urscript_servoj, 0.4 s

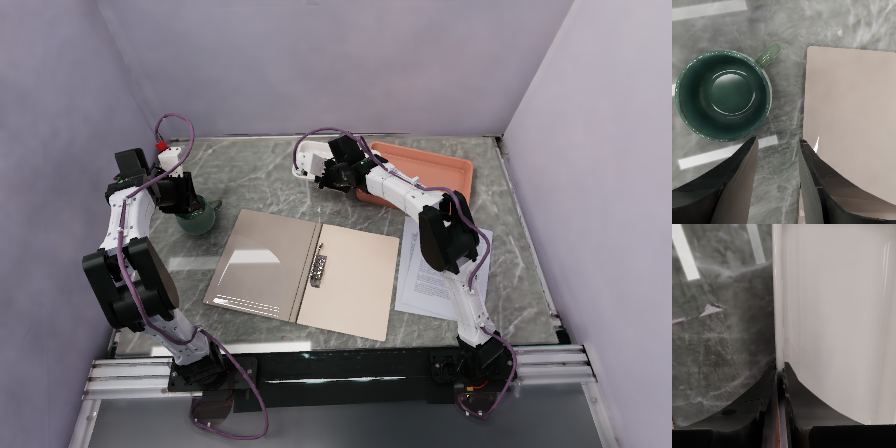R joints 33 131 110 -27 -8 -50, 496 15 108, 48 49 -73, 87 -19 45, 6. L joints 20 96 76 -36 28 19, 397 380 155, 62 -28 -74, -20 -96 20, 34. Camera -180 31 957, 53 -2 -85, -3 -100 1
servoj([0.5804, 2.2836, 1.9259, -0.4665, -0.1408, -0.8808]) # right
rq_move(237) # right
servoj([0.3486, 1.6836, 1.3236, -0.6260, 0.4933, 0.3240]) # left
rq_move(155) # left

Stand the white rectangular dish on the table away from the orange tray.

servoj([0.7250, 2.5390, 2.3162, -0.6087, -0.0898, -0.8357]) # right
rq_move(255) # right
rq_move(156) # left
